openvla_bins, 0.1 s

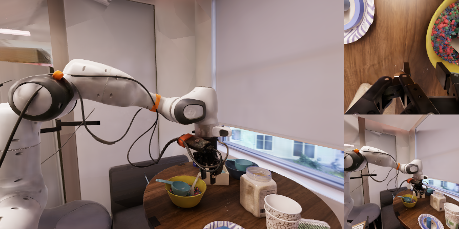R 138 245 642, 5 99 11, -56 -6 83, 42. Camera 437, -2 -100 -10

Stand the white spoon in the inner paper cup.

127 126 138 127 122 129 123
